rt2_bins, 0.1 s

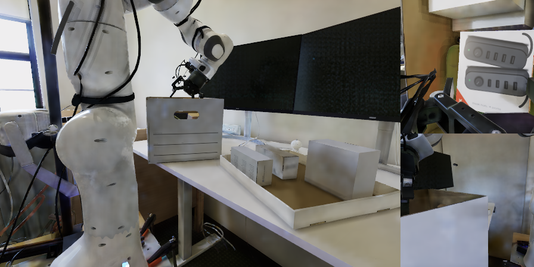R 356 379 236, -49 40 -77, 75 -27 -61, 88. Camera -53 -432 267, 54 82 -19, 84 -54 1

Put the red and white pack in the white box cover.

0 128 128 128 128 128 128 0
